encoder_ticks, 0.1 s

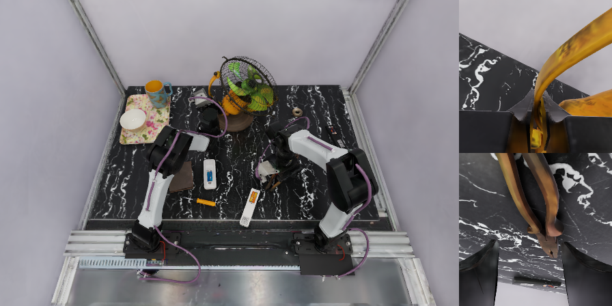R joints 27 99 67 -59 0 -96, 279 -203 57, -1 -2 -100, 83 55 -2, 72. L joints -27 135 79 62 -35 -25, 587 101 126, 99 14 8, 8 -88 46, 9. Camera -176 9 951, 51 2 -86, 1 -100 -2
2357,3174,2806,1372,2052,952,72,1739,3583,2945,2749,1650,1768,9

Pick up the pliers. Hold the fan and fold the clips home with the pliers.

2365,3158,2801,1371,2040,814,72,1738,3581,2944,2734,1648,1774,0
